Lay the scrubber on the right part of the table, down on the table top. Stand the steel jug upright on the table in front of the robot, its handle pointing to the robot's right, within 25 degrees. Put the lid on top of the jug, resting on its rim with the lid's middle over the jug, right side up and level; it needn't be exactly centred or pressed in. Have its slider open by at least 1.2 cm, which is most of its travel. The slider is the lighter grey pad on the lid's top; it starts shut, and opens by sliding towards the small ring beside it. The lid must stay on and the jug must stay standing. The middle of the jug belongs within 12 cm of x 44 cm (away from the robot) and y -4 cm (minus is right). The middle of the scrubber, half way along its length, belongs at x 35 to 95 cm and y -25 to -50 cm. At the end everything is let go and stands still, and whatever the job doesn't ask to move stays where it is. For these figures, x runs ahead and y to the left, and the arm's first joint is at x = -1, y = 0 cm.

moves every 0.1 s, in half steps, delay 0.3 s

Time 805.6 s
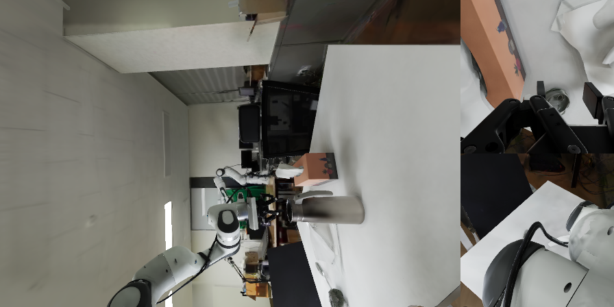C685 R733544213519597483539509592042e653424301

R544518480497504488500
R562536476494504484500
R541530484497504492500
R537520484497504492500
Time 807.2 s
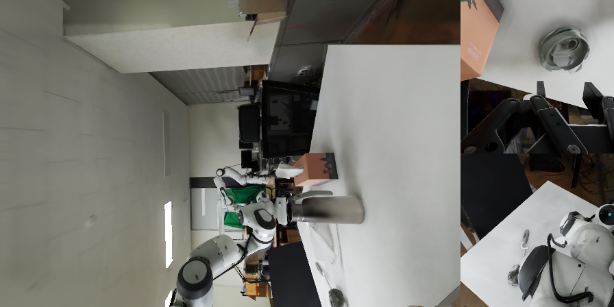C685 R770568200545583468552505585042e669461288

R523512490501502492500
R521524488499502492500
R517526488497502492500
R517512492499502494500
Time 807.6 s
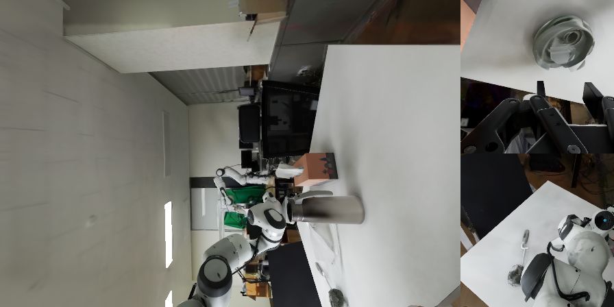C685 R777575197550580465554503584042e672474287

R513504493
R509506493500502496500
R509510493
R510512495500502496500
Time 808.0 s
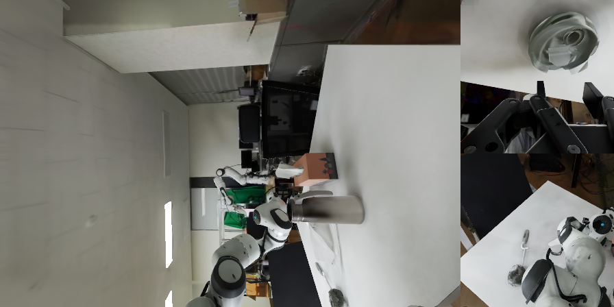C685 R781580196553577464555502584042e672483288

R509510493
R503504494
hold
hold
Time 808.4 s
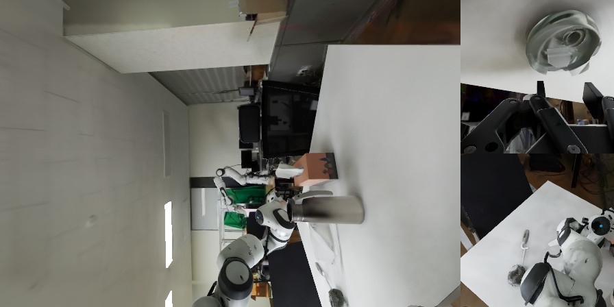C685 R783582195554576463555501583042e673487288

hold
hold
hold
hold
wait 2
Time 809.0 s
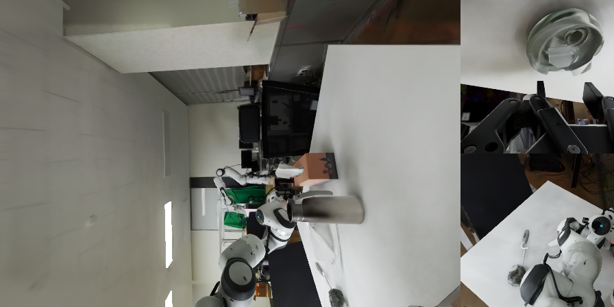C685 R783582194554576463556501583042e673489289

R500504500
R500510500
R500512500500500498500
R500514498
R500514498
R500510498
R500512500
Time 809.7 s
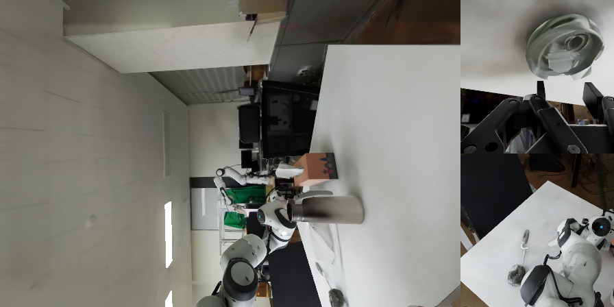C685 R783584195554576463556500583042e673491289

R500512500
R500512500
R502512498
R504512498
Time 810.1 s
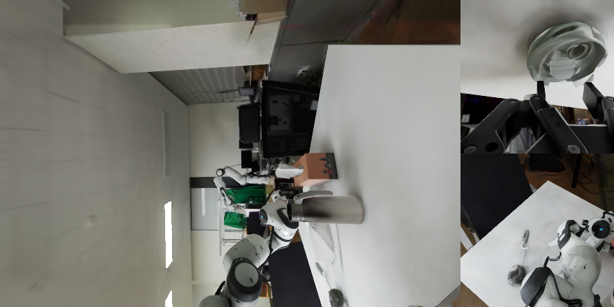C685 R782587195554575463556500583042e672494289

R502512500
R502510500
R502508500
R502510500
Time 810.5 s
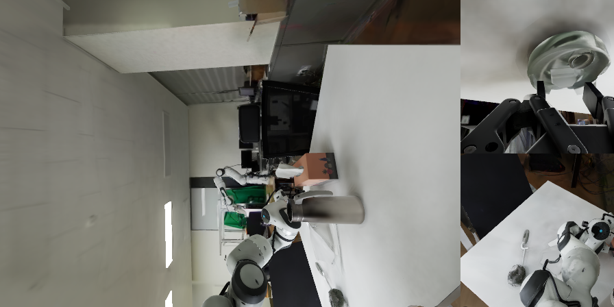C685 R782589194554576463556500583042e672497290

R502512500
R500514500
R500500500
R500500500
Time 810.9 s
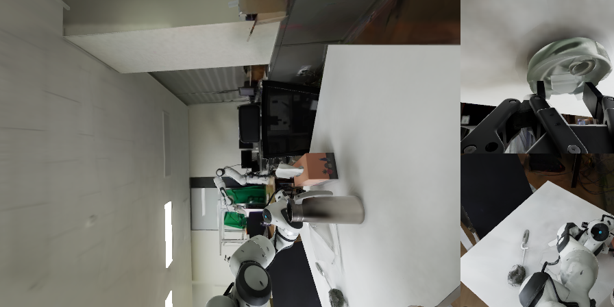C685 R782591194555575463556500583042e672500291

hold
hold
hold
hold
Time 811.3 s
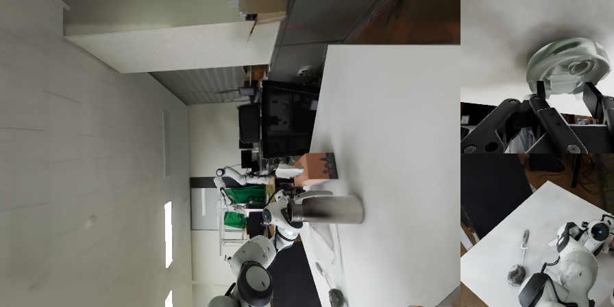C685 R783590194555575463556500583042e672501291

hold
hold
hold
hold
R498498502
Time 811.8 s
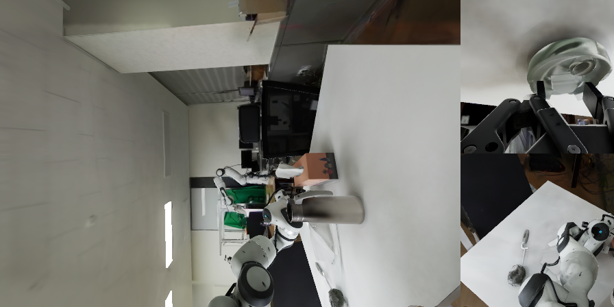C685 R783591194555575463556500583042e672501291

R496494504
R496494504500500498460
R498494500500500498460
R498500500500500500460
R500500502500500500469
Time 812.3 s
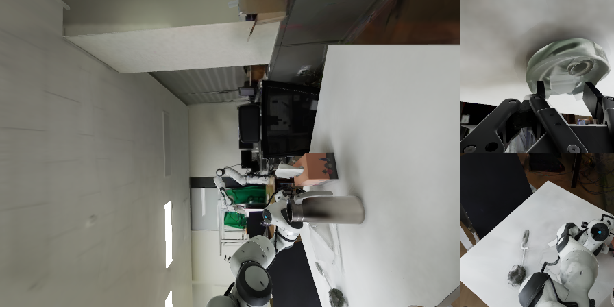C685 R782590194555575463556500583041e672500291

R500500502500500500472
R500500502500500500472
R500500502500500500472
hold
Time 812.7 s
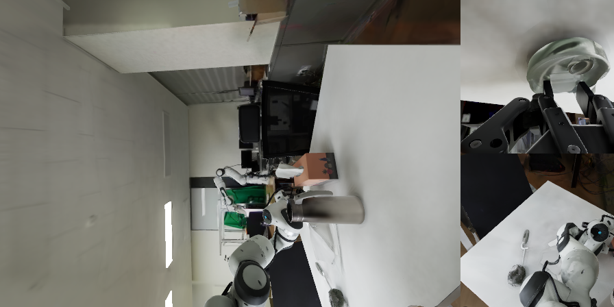C685 R782590194555575463556500583028e672498290

hold
hold
hold
hold
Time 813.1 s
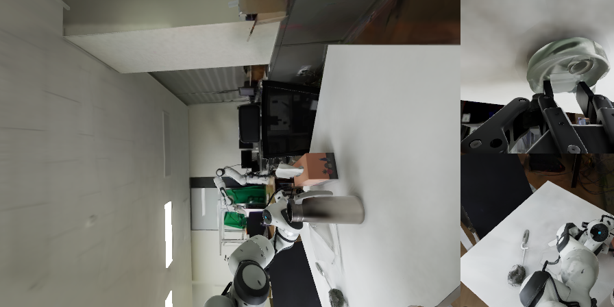C685 R782590195555575463556500583028e672498290

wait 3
R500508498
R500518498
R496518504
R489518515
R484518520
R482518522
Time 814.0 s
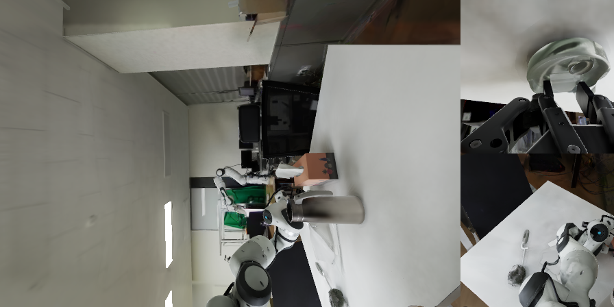C685 R783590194556574462556501583028e672499290

R487518515
R487518515
R486518517
R486518517
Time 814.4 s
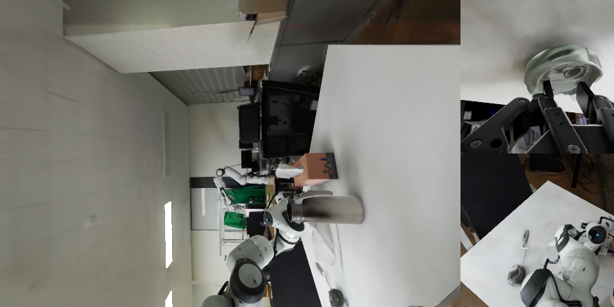C685 R781590196556574461556501583028e672495289

R489518513
R493518509
R495518507
R495518507
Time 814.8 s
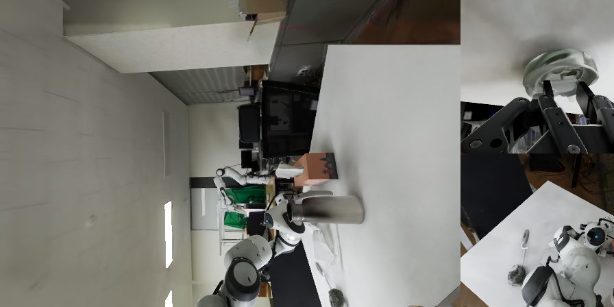C685 R780590198556574461557501582028e672492288

R495518507
R495518507
R495518507
R495518507
R487472507
R478424506
R457392508502504502490
R441396516504510502490
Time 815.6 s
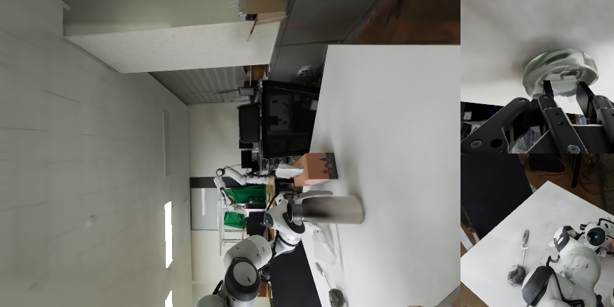C685 R780590198555574462556501583028e672488288

R422428528500514500490
R418436528498516500490
R414434528500516500490
R416426526502516500490
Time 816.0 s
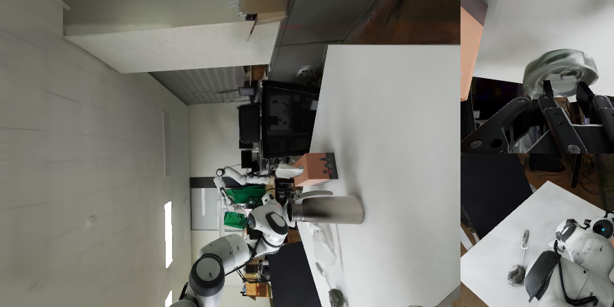C685 R770570199553575460560500580028e668464286

R418428528500514500490
R418432526500514500490
R418432526500516500490
R418430526500516500490
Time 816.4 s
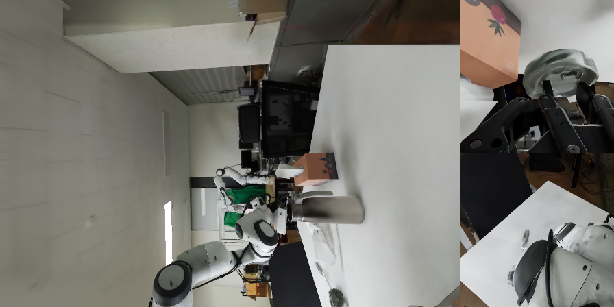C685 R752556204547575454570500572028e662442292

R416434528500516500490
R417440530500516500490
R424456524500512500490
R438468522500510500490
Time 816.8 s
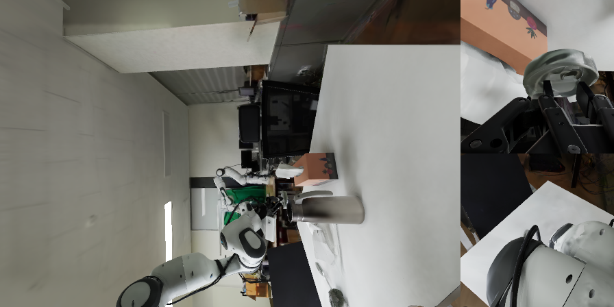C685 R734541209541575448578500562028e654425301

R443474518500510500490
R467482511
R465482515500502500490
R451486515500502500490
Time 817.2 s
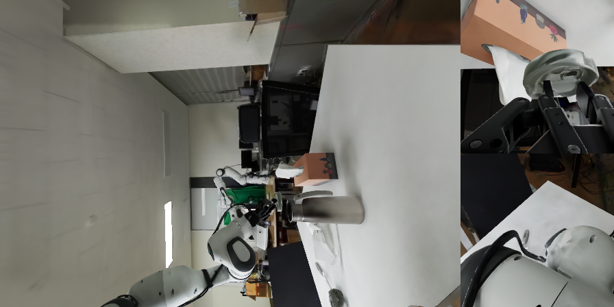C685 R717532213536575444584500554028e647415310

R433482519500504500490
R463486516
R469490515
R455494514500500500490
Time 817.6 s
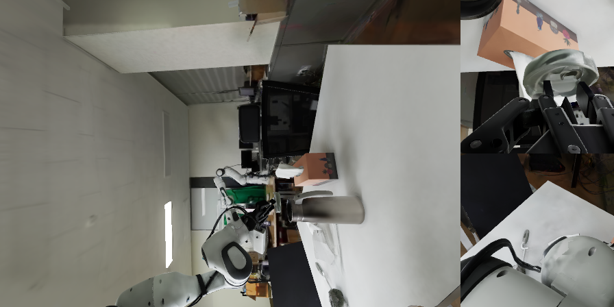C685 R706529216533575443586500550028e641410315

R431492517498502500490
R461492516
R479498512
R475500507500500500490
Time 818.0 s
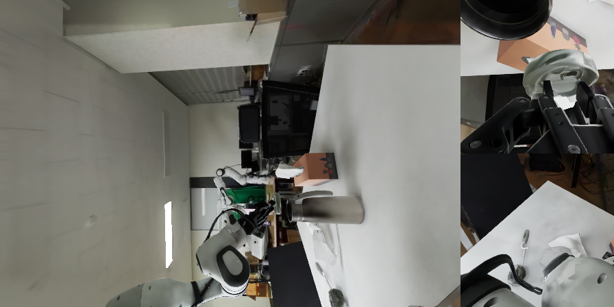C685 R695527218532575442587500549028e635407318

R469498509
R481496510500500500490
R489498507
R490500503
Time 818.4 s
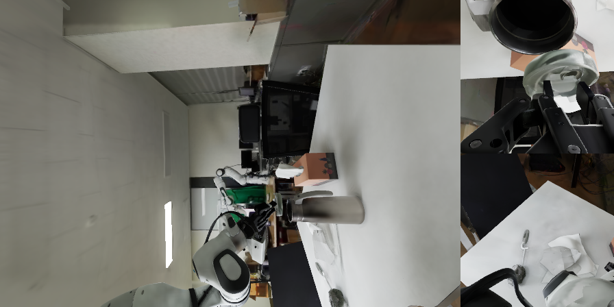C685 R687527221531575442588500548028e631405320

R490498505
R492496503500500498490
R492496503
R492498503
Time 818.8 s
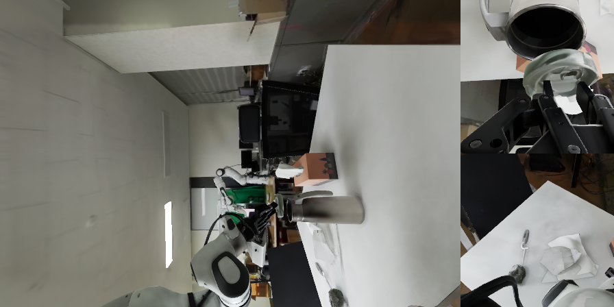C685 R683527222531575442588500547028e629404322

R496498502
hold
R506498501
R506498501
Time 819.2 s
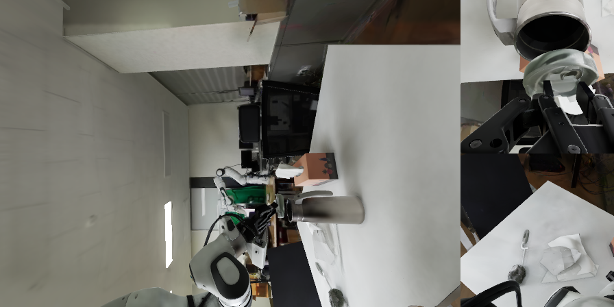C685 R681527223531575442588500547028e628404322

R506498499
R504498500
hold
hold
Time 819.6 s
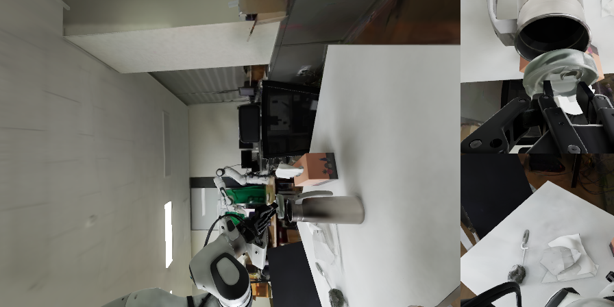C685 R681527223531575442588500547028e628404322

hold
R491508507
R481514514
R479516516
R485512512
R491508507
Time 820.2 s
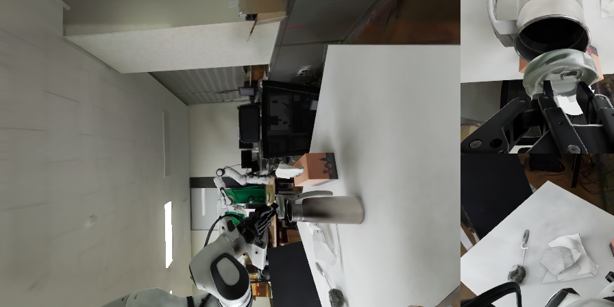C685 R680528224531575442588500547028e627404322

R490508505
R489508507
R494506505
R498508500
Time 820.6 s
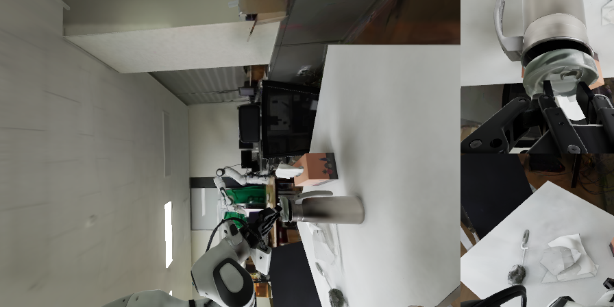C685 R677530226532575442588500547028e627404321

R500512498
R500510498
R500504498
hold
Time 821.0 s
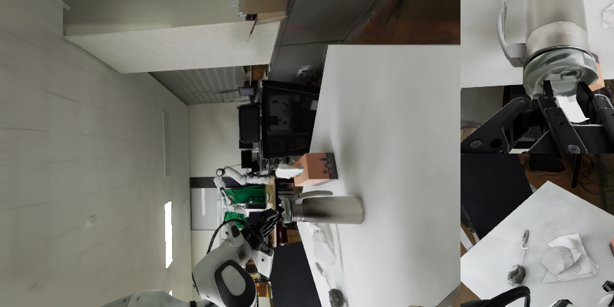C685 R676532227532575442588499547028e627404321

hold
hold
hold
hold
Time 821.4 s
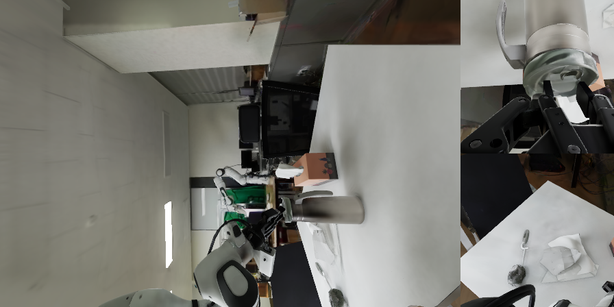C685 R676532227532575441588499547028e627405319

R500502500500500500514
R500502502500500500512
R500502502500500500512
R500498500500500500507
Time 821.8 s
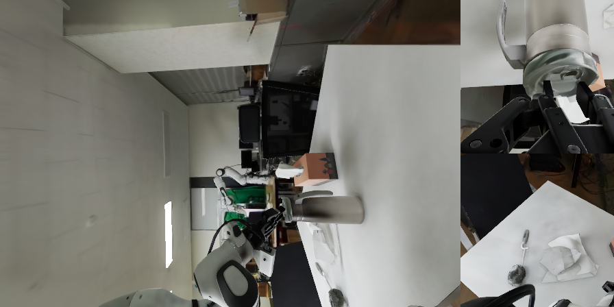C685 R676532227532575441588500547028e627405319

hold
hold
hold
hold
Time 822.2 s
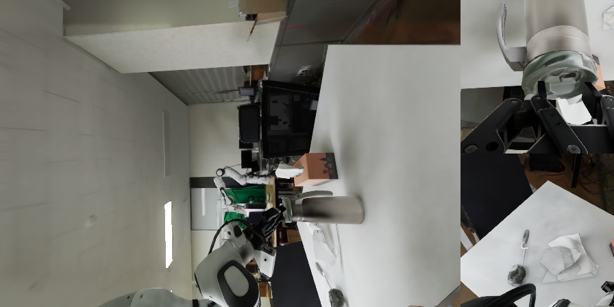C685 R676533227532575442588500547041e627405320

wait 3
R517468512507496505500
R533436527513492509500
R546444540517490510500
R547486546513490513500e479492534
R537510531511492507500
R519498506510496501500e473500495
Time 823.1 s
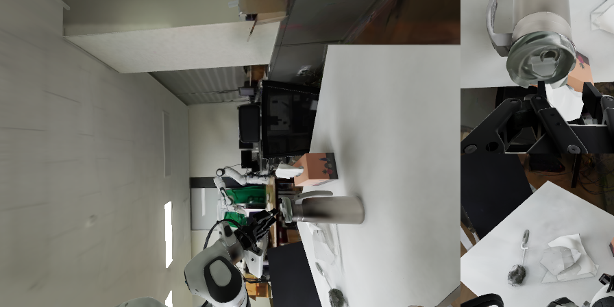C685 R680525230531579447586500550041e625402329

R519496514514492503500e449498495
R524502524516490502500e451498495
R552508543523486508500e457500494
R566522560529484511500e471500489
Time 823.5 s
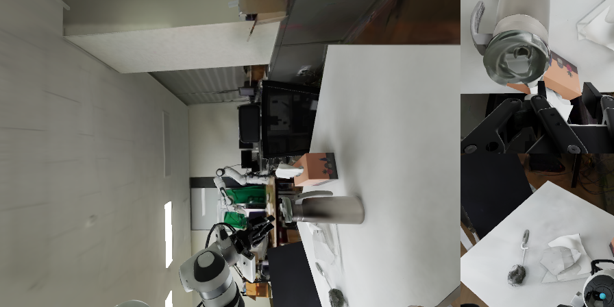C685 R685525235529582451585502553041e623401333

R582536576536480515500e490502481
R575536571531482513500e498504482
R577540573531480513500e521504484
R573540569528482515500
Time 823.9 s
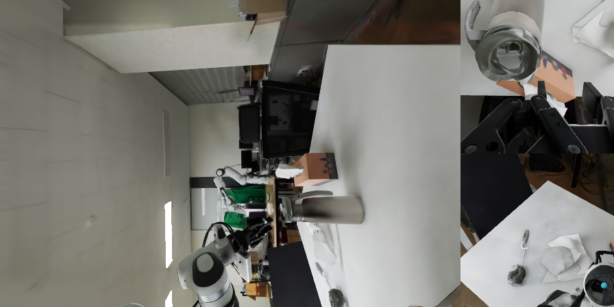C685 R689524237527585456583503556041e620401334

R570538557524484516500
R538520522511492509500
R528520515507492507500
R533528529511490511500
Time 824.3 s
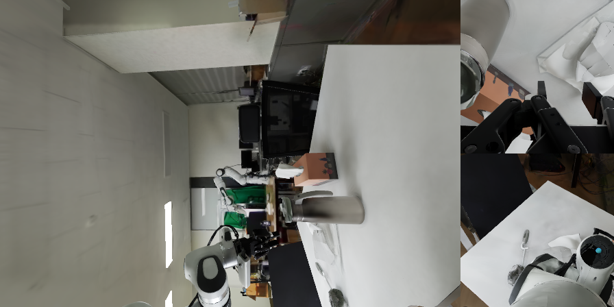C685 R703531251523594475575499566041e624401332

R556536541515488515500
R542524520507492509500
R532520519507494509500
R533524531511490511500
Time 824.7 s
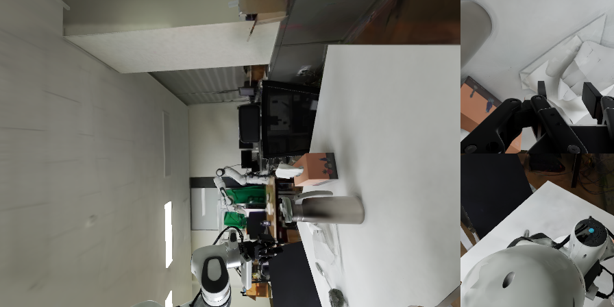C685 R710536257516598485571499571041e635403334

R554536541514488515500
R540528520507492509500
R530524519505494508500
R537522529507490507500
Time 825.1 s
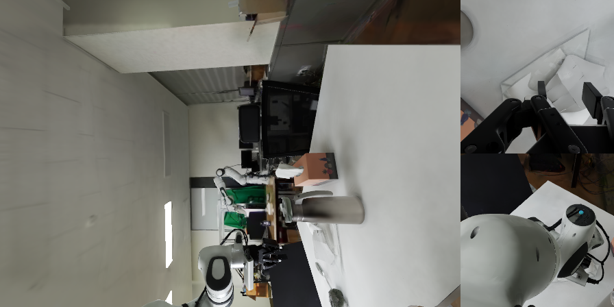C685 R718542264508599493566500575041e647406336

R554536541507488509500
R540530522503492506500
R532526519502492502500
R539522528502490498500
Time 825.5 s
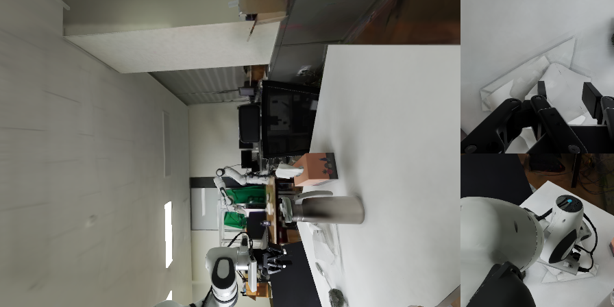C685 R725547270501600498561501580041e656410337

R554536541502488498500
R537530525498492500500
R532526519500494500500
R541526530500490498500
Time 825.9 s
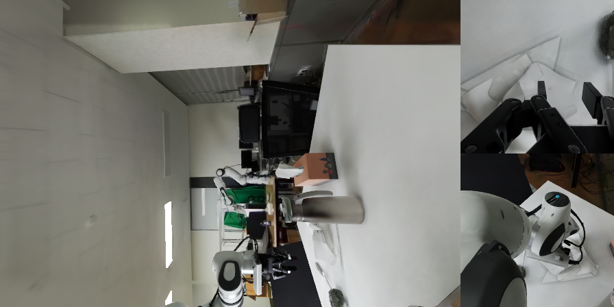C685 R733553276500600500555500584041e664415339

R554538543500488500500
R537532525500494500500
R534524521500494498500
R541524528500490498500
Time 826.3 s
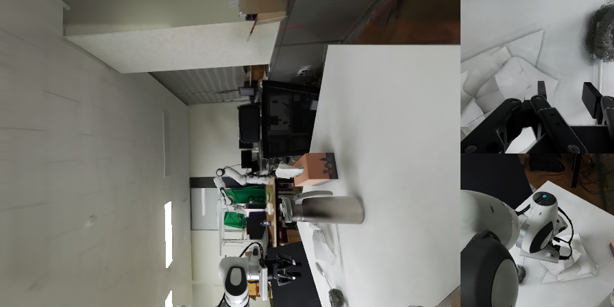C685 R742561284499600499548501588041e670420340

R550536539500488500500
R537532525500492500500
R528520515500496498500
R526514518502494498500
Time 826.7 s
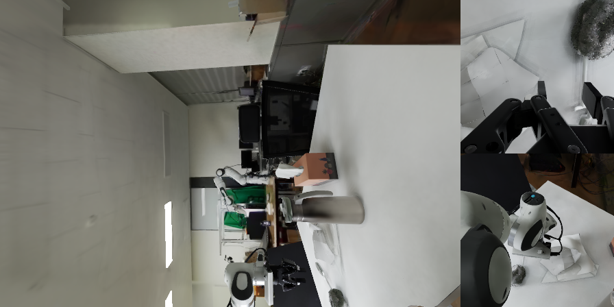C685 R749565289499600499543501590041e675424341

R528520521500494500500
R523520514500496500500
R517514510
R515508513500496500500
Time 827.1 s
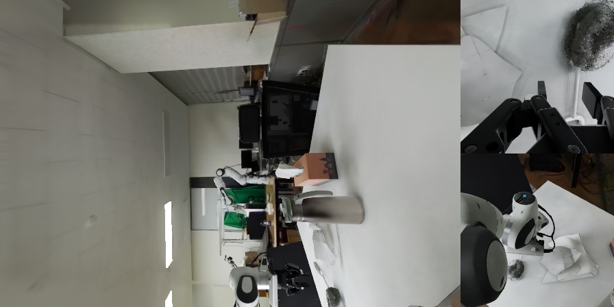C685 R754569293500600499539501592041e679428342

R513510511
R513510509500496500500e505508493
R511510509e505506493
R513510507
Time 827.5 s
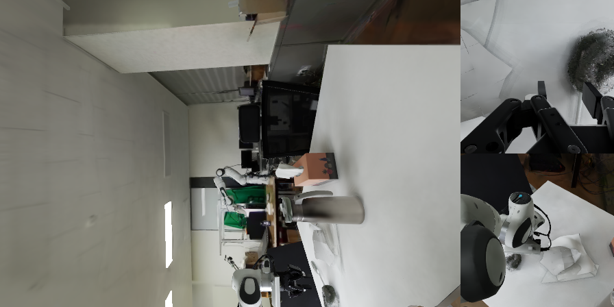C685 R757572295499600499537501593041e681431343

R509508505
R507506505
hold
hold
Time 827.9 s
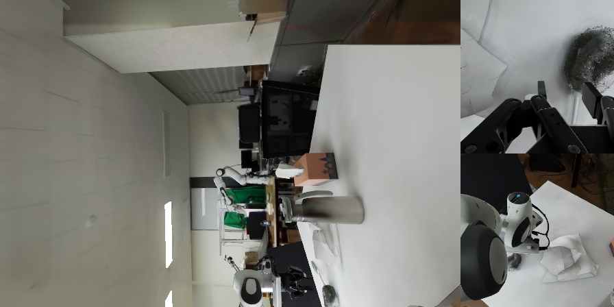C685 R759573297499600499536501593041e682432342

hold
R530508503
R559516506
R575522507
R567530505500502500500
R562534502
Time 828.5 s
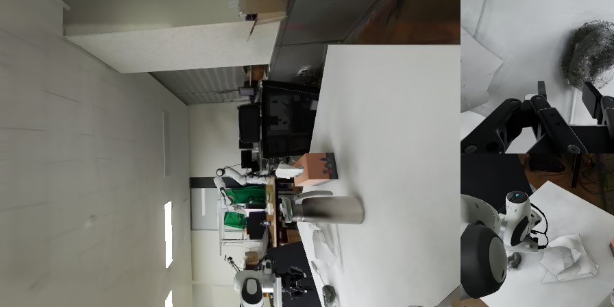C685 R763574297500600499535501594041e683434342

R557534504502502500500
R532542501
R510540499
R500538498
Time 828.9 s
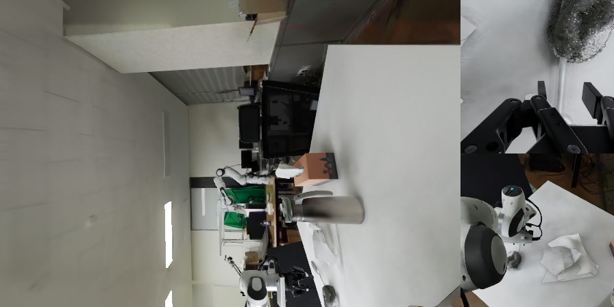C685 R777580299500600499536501593041e690445342

R504530502
R504524502
R502520500
R504516500
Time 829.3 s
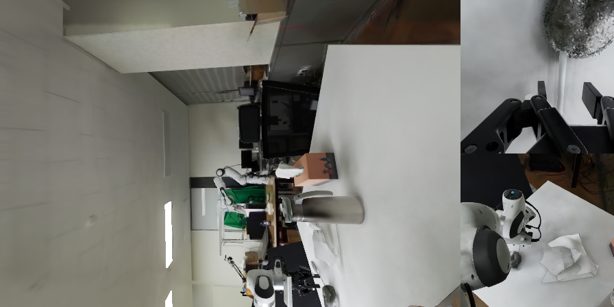C685 R779588299500600499537501593041e693453341

R502514502
R502514500
R502516500
R502514500
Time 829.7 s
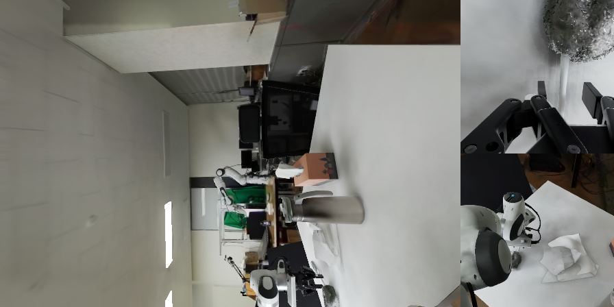C685 R779592299500600499537501593041e694456340

R502508500500500500460
R502502500500500500460
R502500500500500500461
R500500500500500500471
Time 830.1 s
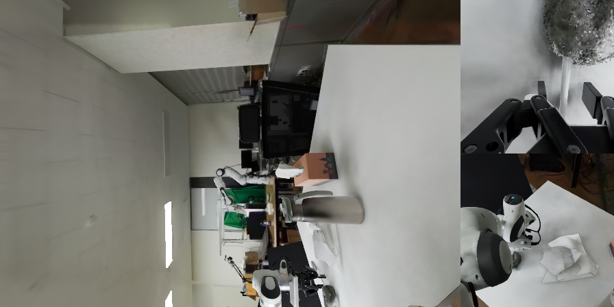C685 R779595299500600499537501593040e695458340

R500500500500500500480
R500500500500500500489
R500500500500500500492
R500500500500500500493
